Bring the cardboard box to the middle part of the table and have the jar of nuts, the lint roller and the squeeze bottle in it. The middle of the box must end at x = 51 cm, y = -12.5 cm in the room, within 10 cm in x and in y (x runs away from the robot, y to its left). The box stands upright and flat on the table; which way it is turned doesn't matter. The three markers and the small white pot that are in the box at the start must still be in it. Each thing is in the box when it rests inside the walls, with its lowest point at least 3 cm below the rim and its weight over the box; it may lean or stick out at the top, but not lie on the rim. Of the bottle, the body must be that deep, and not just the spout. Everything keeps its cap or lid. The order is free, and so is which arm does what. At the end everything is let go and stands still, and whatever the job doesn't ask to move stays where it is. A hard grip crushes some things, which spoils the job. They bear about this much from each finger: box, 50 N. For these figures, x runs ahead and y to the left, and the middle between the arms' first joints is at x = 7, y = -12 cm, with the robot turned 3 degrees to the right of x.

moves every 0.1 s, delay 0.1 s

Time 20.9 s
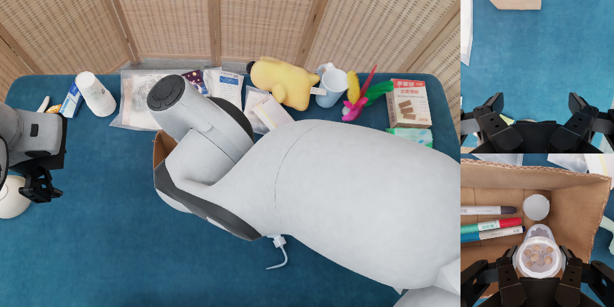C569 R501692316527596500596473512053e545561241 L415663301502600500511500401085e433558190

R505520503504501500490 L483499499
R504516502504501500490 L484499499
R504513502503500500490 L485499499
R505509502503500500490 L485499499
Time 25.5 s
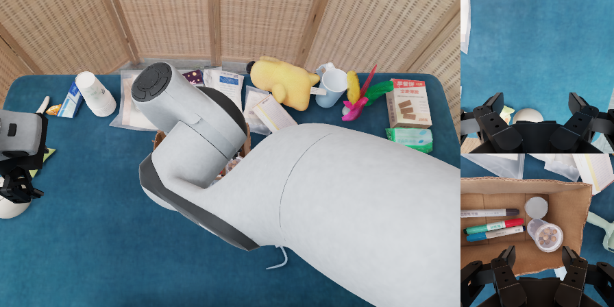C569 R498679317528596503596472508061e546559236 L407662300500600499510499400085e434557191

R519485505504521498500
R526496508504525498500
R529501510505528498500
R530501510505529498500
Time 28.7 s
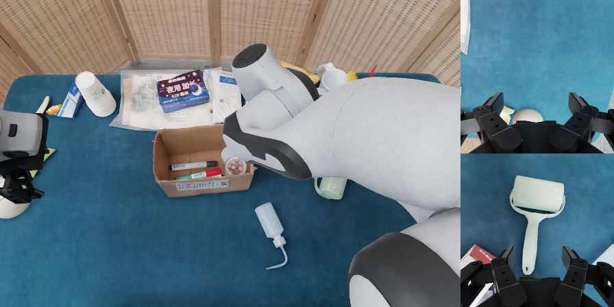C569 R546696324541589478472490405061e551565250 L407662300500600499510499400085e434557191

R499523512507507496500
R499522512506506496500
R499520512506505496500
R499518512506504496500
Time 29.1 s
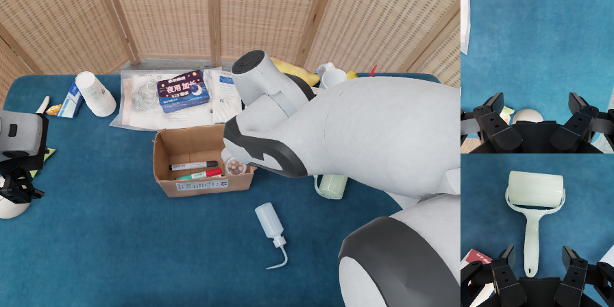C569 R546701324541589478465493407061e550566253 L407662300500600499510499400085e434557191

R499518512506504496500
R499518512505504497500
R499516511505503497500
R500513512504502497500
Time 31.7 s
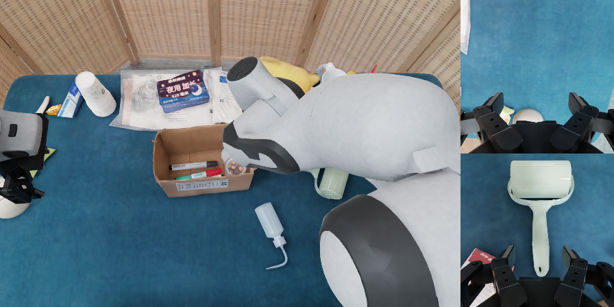C569 R545707328543588481460499408061e548570258 L407662300500600499510499400085e434557191

R500500497
R500500497
R500500498
hold
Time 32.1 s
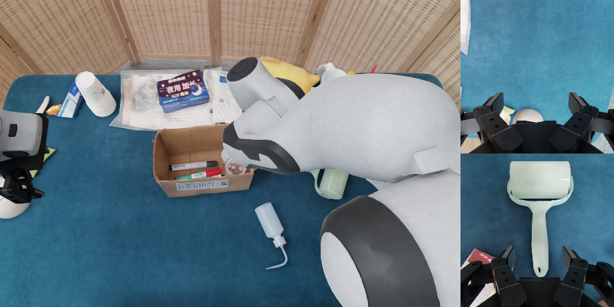C569 R545707328543588480460499408061e548570258 L407662300500600499510499400085e434557191

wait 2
R507513497
R513526493
R517533492
R516534496
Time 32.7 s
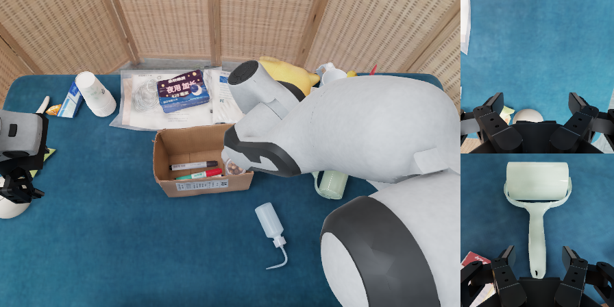C569 R547709326544588480461498408061e549570258 L407662300500600499510500400085e434557191

R514531499
R509524503
R506519505
R504514506503501500460
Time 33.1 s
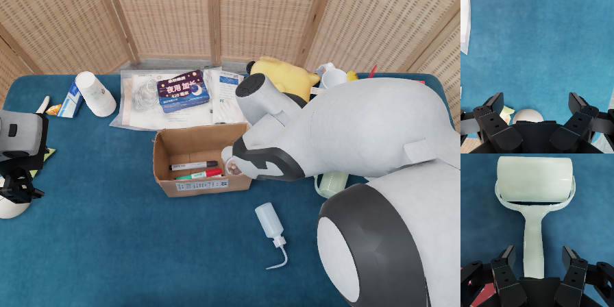C569 R550715323544588479461497408061e549572261 L407662300500600499510500400085e434557191

R503511507503501500460
R503509506502501500460
R503509506502501500460
R503509506502501500462
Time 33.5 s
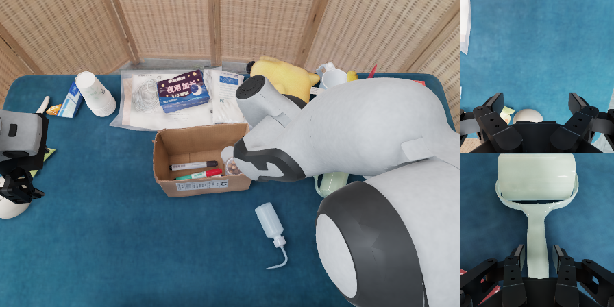C569 R550716323544588480462498408035e549572261 L407662300500600499510500400085e434557191

R503509506502501500467
R503509506502501501467
R502509506502501501467
R502509505
R502509505
R502509505
R502509505
R501487505500498502490
R500465505498496503490
R497445504494491505490
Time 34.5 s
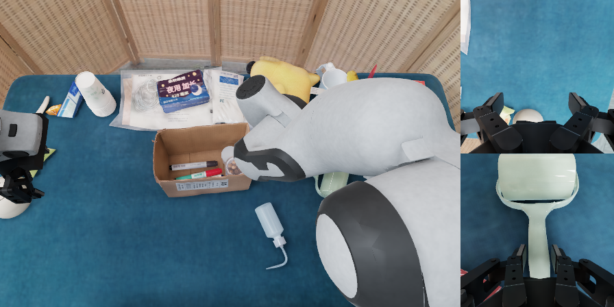C569 R551716323544588480461498408033e549572261 L407662300500600499510500400085e434557191

R494429501490486507490
R489420497486482510490
R487420494484480511490
R486422492483478512490
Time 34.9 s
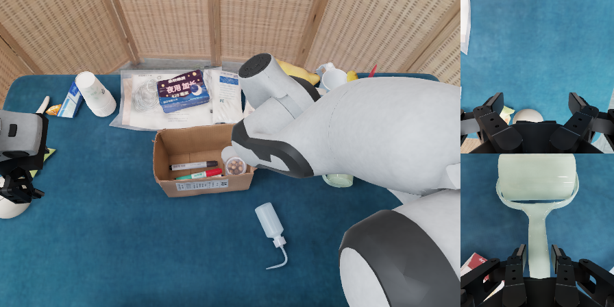C569 R550699326542589479474490404033e551566253 L407662300500600499510499400085e434557191

R486426492482478513490
R486428492482477513490
R485429493482477514490
R488449494486484511490
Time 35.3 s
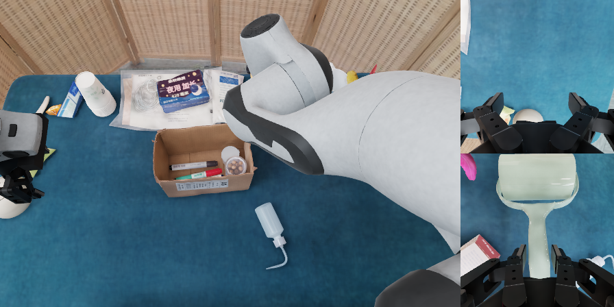C569 R547679325538589475497474404033e554561243 L407662300500600499510500400085e434557191

R491468495491490507490
R494485495494495505490
R494495494494497503490
R495496494495498503490
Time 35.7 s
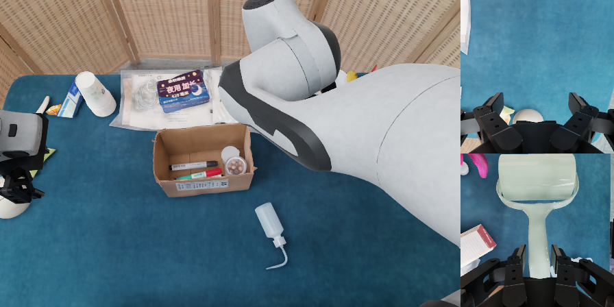C569 R546669325536589473509468406033e554559239 L407662300500600499510500400085e434557191

R494496495495499503490
R495496497497499503490
R497496500
R498498501
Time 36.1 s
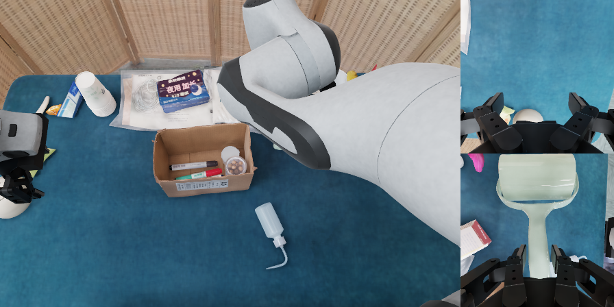C569 R544669323534589470511465407033e555559239 L407662300500600499510500400085e434557191

hold
hold
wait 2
R491493499495494503490
R482484497491488507490
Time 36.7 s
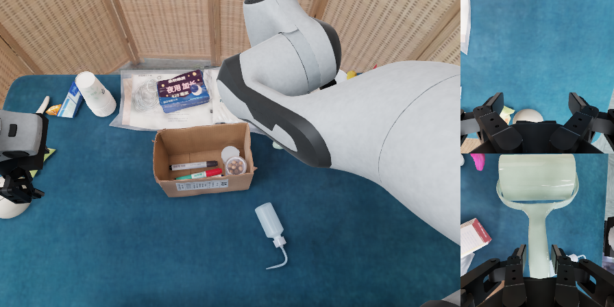C569 R544668323533589470512464407033e554559239 L407662300500600499510500400085e434557191

R474477497488483510490
R470473498487481511490
R469472499487480512490
R469474499487480513490
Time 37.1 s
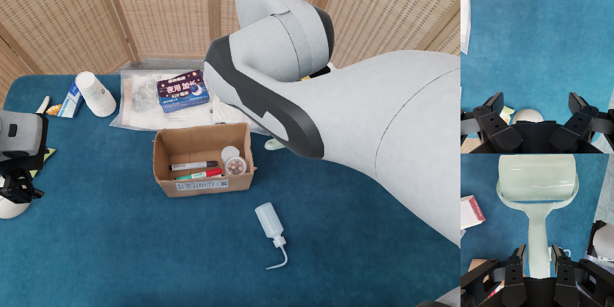C569 R537661321530588464530456416033e554559240 L407662300500600499510500400085e434557191

R470475499487480514490
R470475499487480514490
R470475499487480514490
R469475499487479514490
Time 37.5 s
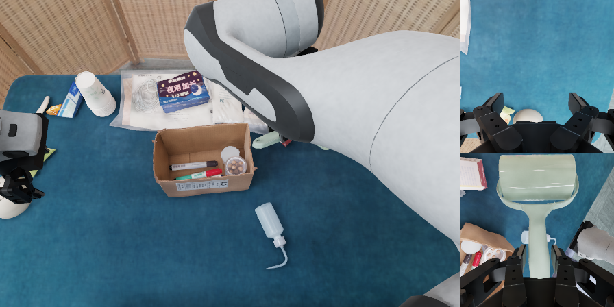C569 R528653320525587458553451431033e553560241 L407662300500600499510500400085e434557191

R469476500488479515490
R468476500488480515490
R466480500488480515490
R463484499489481515490
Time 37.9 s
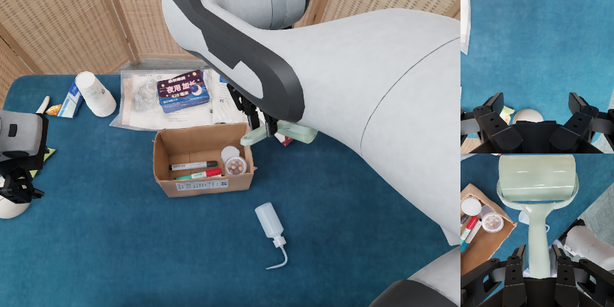C569 R519645318520585451574454450033e551562245 L407662300500600499510500400085e434557191

R459491499489481516490
R456495498489481516490
R454498498489481517490
R454499498489481517490
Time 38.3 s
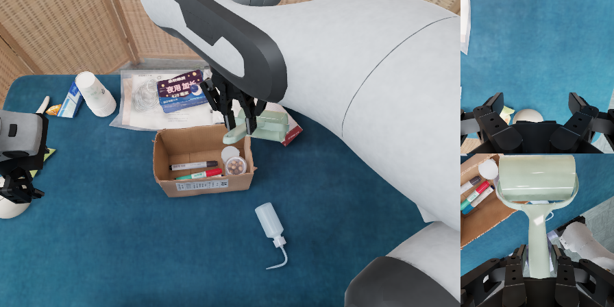C569 R507641317516582445589464471033e549565250 L407662300500600499510500400085e434557191

R454499498490481517490
R454499498490482517490
R453499498491482518490
R453499498491482518490
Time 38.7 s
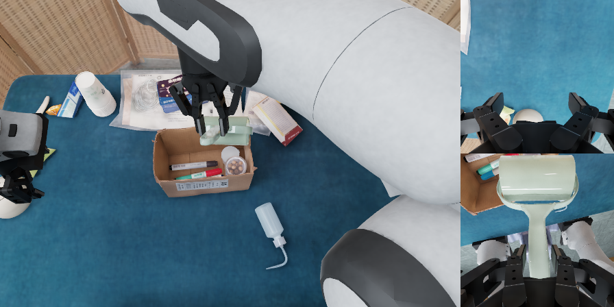C569 R494640315512578439598480493033e546569256 L407662300500600499510500400085e434557191

R460511500492485516490
R466522501494488513490
R479537502496492508490
R488547503498496504490
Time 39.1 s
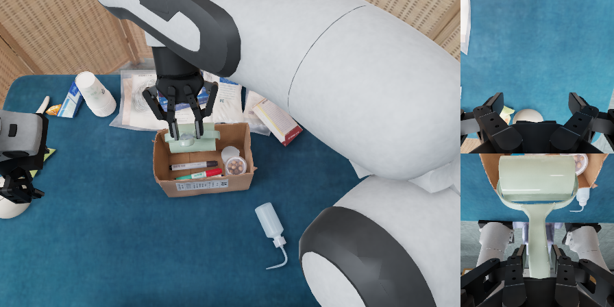C569 R483643313509575434600496509033e543574261 L407662300500600499510500400085e434557191

R493552505
R496555504
R499556502
R502557502503499499490
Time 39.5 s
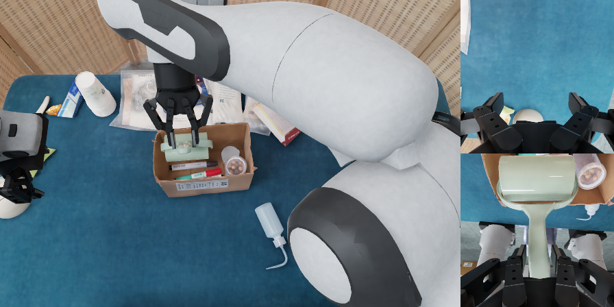C569 R480656314507573431599501511033e542579266 L407662300500600499510500400085e434557191

R504543502503499498490
R506542502505499498490
R507540503507499498490
R507539503508499498490
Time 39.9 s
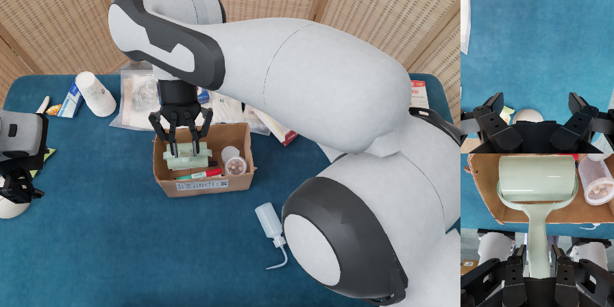C569 R480668314506572431599502511033e541581269 L407662300500600499510500400085e434557191

R508535502508499497490
R508531501508499497490
R508528501509499498490
R508524501509499498490
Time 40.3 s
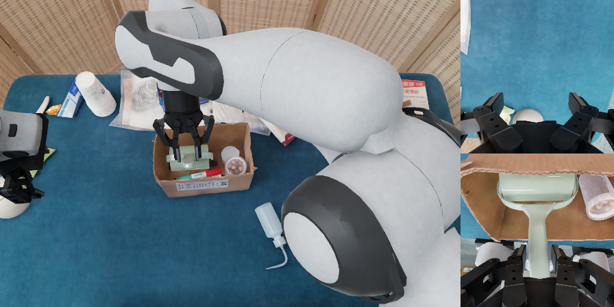C569 R480676315506575434599502510033e541582269 L407662300500600499510500400085e434557191

R509521501509499498490
R510517500509499497490
R511515500509499497490
R512513500509498497490
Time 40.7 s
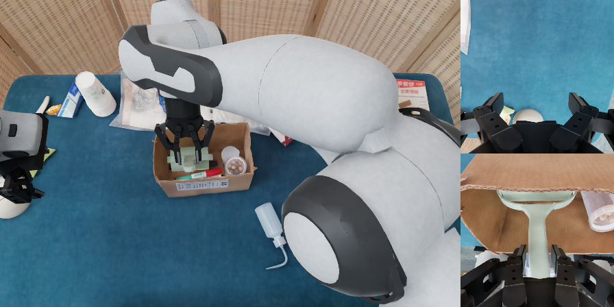C569 R480682315505577437599502510033e541581269 L407662300500600499510500400085e434557191

R512512500509498498490
R511509499508498498490
R511507499507499497490
R510507499506499497490
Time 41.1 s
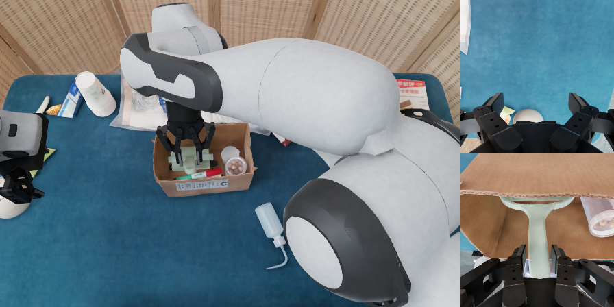C569 R480683315505579439599502510033e541580268 L407662300500600499510500400085e434557191

R510506500505499497490
R510506500505499497490
R510506500505499497490
R509505499504499497490
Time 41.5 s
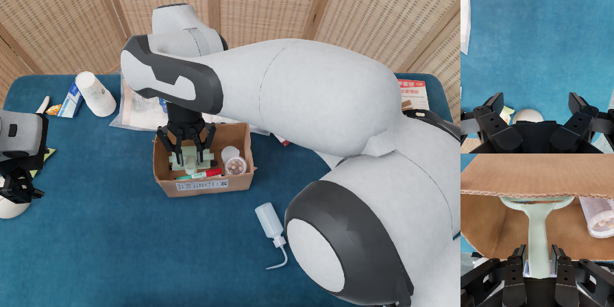C569 R481684315505580440599501510033e542580267 L407662300500600499510500400085e434557191

R506504498503499498490
R504503498
R502502499
hold
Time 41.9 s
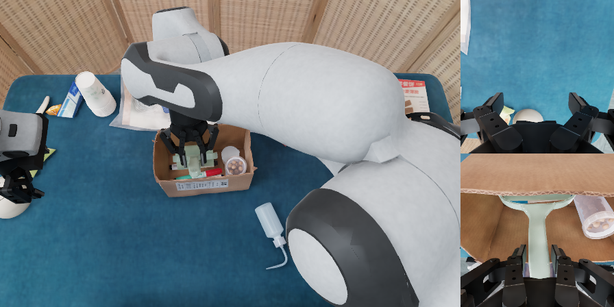C569 R483685315507582443599499511033e541578265 L407662300500600499510500400085e434557191

hold
hold
R498501501
R498500501
R498500501499500500522
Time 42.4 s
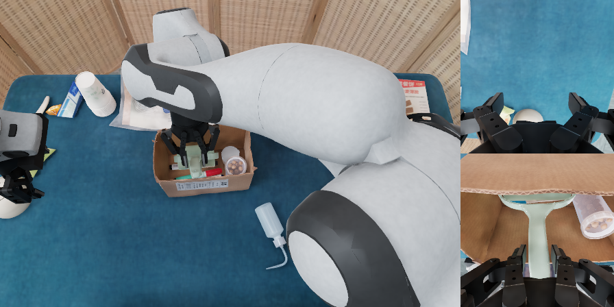C569 R483685315508582444599499511033e541577265 L407662300500600499510500400085e434557191

R498500501499500500522
R498500501499500500522
R498500501499500500515
R498500501499500500505
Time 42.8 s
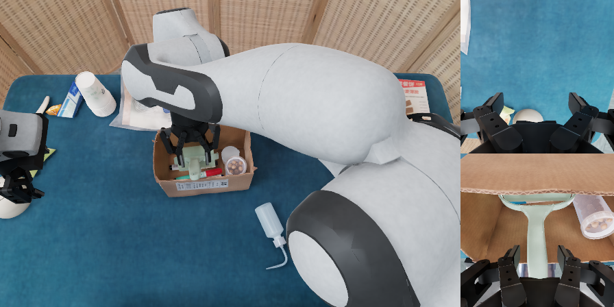C569 R483685315508582444599499511052e541577265 L407662300500600499510500400085e434557191

R498500501
R498500501
R498499501
R498499501
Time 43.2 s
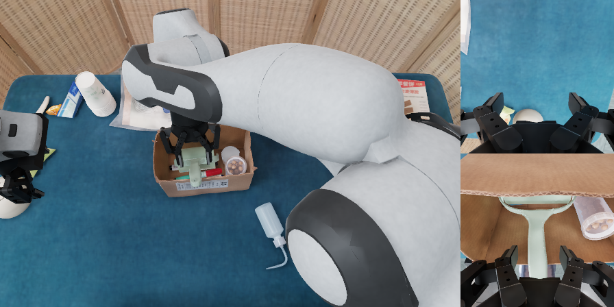C569 R483685315507582443599499511055e541578265 L407662300500600499510499400085e434557191

R499498500
hold
hold
R500485507501500500500
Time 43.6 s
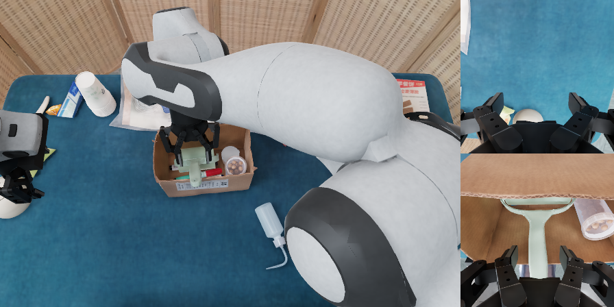C569 R483685315507582443599499511055e541578266 L407662300500600499510499400085e434557191

R501472516502500500500
R508459519507499501500
R516451518512499502500
R529463502514497503519
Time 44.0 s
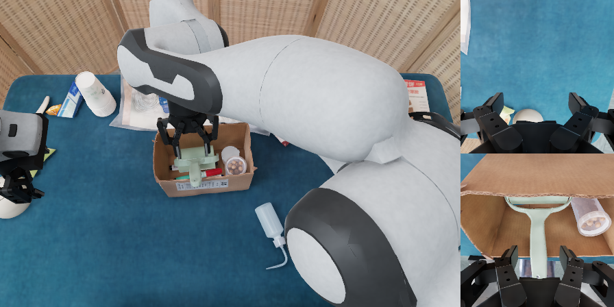C569 R482679319507583445599499512055e542577264 L407662300500600499510499400085e434557191

R540476486515495504519
R546492473514495504515
R550504464514494503506
R551510460514494503500
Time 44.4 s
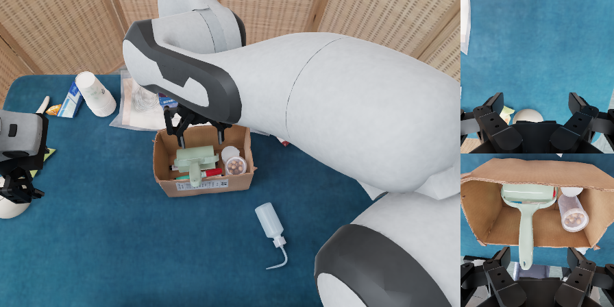C569 R490671319506589455599502516074e546568255 L407662300500600499510499400085e434557191

R551512458514494504500
R543509465512496503500
R542508465512496504500
R542507465513496504500
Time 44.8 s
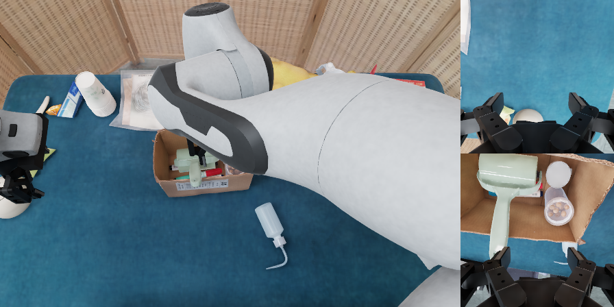C569 R501674311507593464597502524074e550560241 L407662300500600499510499400085e434557191

R544509463513496505500
R539507468511497505500
R539512468512497505500
R538518470513497505500
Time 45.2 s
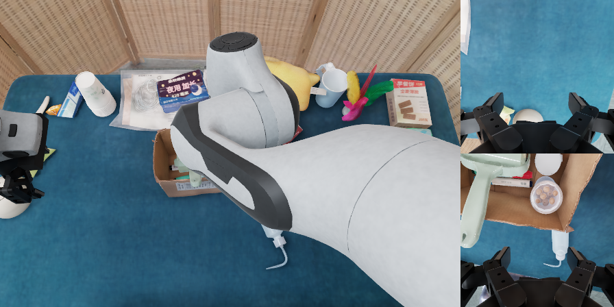C569 R510676304506596473595502530074e553556227 L407662300500600499510499400085e434557191

R539524470514497505500
R536533471513497504500
R533538474513497503500
R529541478512497503500
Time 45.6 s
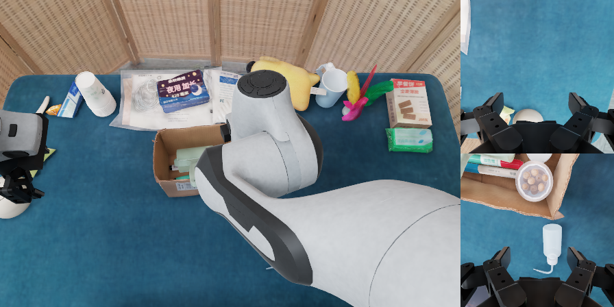C569 R518683297504598483594502535074e554554218 L407662300500600499510499400085e434557191

R523534483510498503500
R520530485509499503500
R518526489509499503500
R516524491508499502500
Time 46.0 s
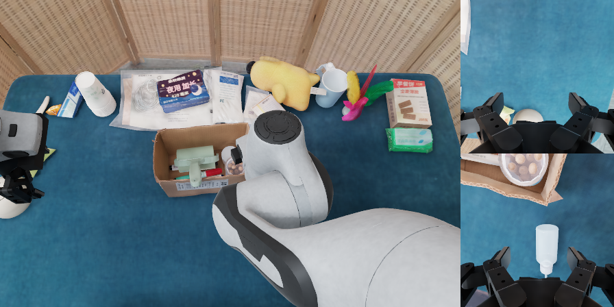C569 R523694293503600491592501539074e555554216 L407662300500600499510499400085e434557191

R515522491507500502500
R513519492506500502500
R512516494505500501500
R512514495504500501500
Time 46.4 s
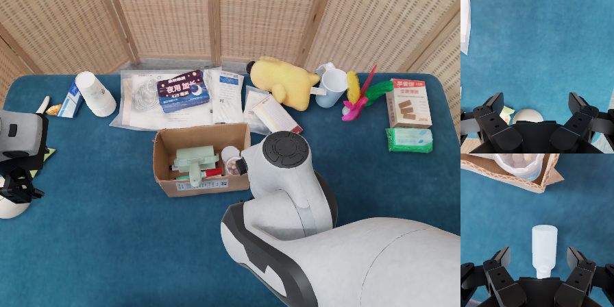C569 R526699291502600495592500540074e554554218 L407662300500600499510499400085e434557191

R511513495504500501500
R512513496504500501500
R512513496504500501500
R512511496504500500500
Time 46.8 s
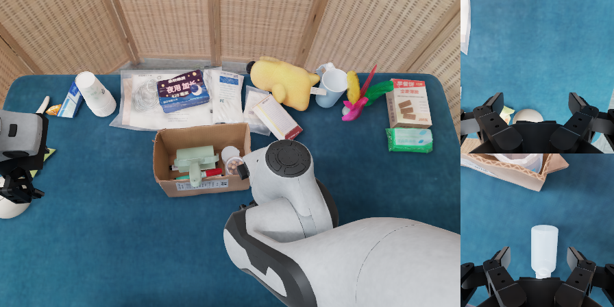C569 R526702290501600497591500541074e554554220 L407662300500600499510499400085e434557191

R512508497503500500500
R511505498503500500500
R511503499503501500500
R511502499503501500500
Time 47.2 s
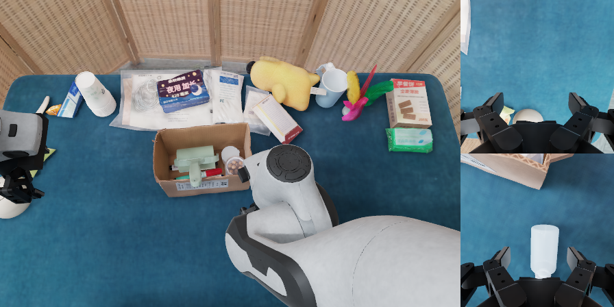C569 R526704289501600498591500541074e554555221 L407662300500600499510499400085e434557191

R511502499503501500500
R510502498
R507501498
R504499499
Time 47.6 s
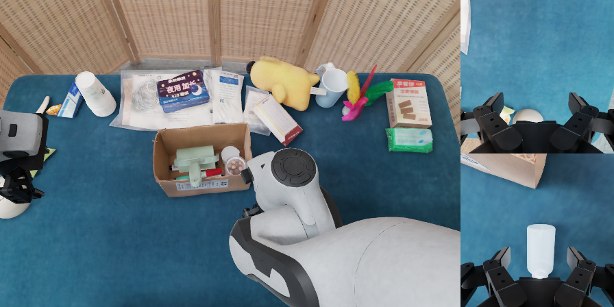C569 R528705289501600499591499541074e554555221 L407662300500600499510499400085e434557191

R501498500
R500497501
R500497501
R500498500
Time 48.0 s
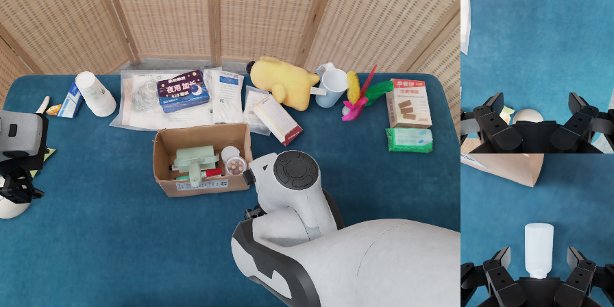C569 R529705289501600500591499541074e554555221 L407662300500600499510499400085e434557191

hold
hold
hold
hold
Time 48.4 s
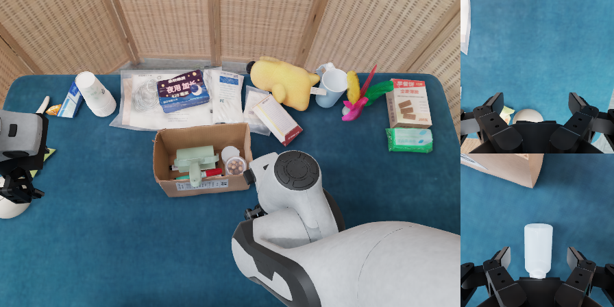C569 R529704289501600501591499541074e554555221 L407662300500600499510499400085e434557191

hold
R500515499
R500530499
R500540499
R498541499499503501500
R496537500498504502500
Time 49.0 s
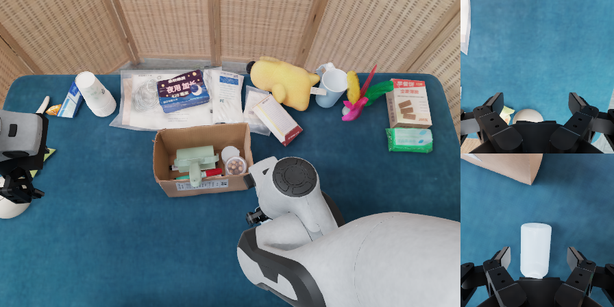C569 R531709289503600502590497544074e554555226 L407662300500600499510499400085e434557191

R495528502498504502500
R494520504499504502500
R493513506499504502460
R492509506500504502460
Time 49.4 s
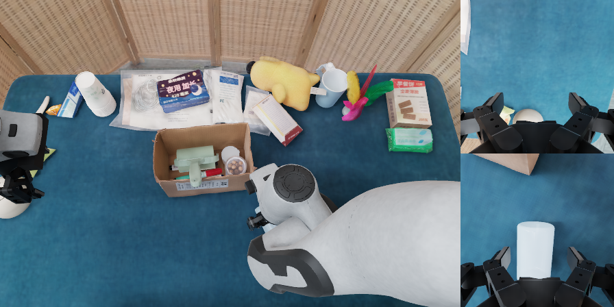C569 R532716287502600501590498543072e555558236 L407662300500600499510499400085e434557191

R492506506500504501460
R492505505500504501460
R493505505500503501460
R493506504499503501460
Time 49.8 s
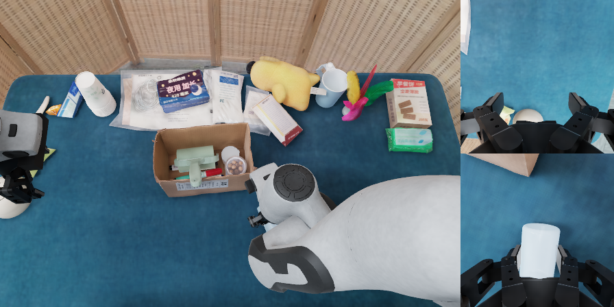C569 R531717288502600501590498543044e555558237 L407662300500600499510499400085e434557191

R493506503499503501460
R493506503499503501460
R493506503499503501490
R493506503499503501490
R493506503499503501490
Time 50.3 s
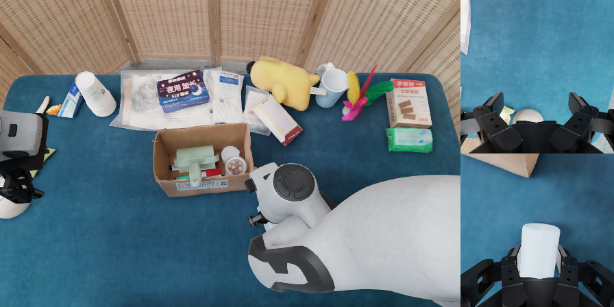C569 R531717288502600501591498542044e555558237 L407662300500600499510499400085e434557191

R494506502
R492485502499499501490
R491464502499496501490
R490446503500488500490
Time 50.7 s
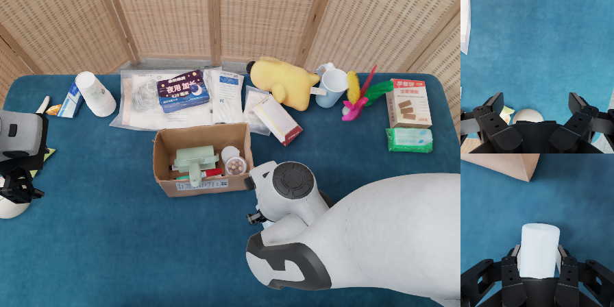C569 R530716289501600500591499541044e554558235 L407662300500600499510499400085e434557191

R492432506502482499490
R493426506503477498490
R492425504503475498490
R490427502503473499490
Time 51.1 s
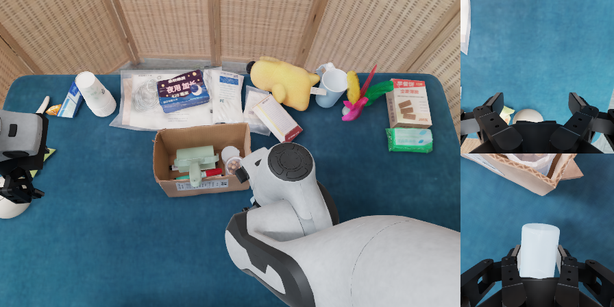C569 R526700292501600501583499555044e554555218 L407662300500600499510499400085e434557191

R489430502502473499490
R489432502501473500490
R488433502500473500490
R492452500500480500490
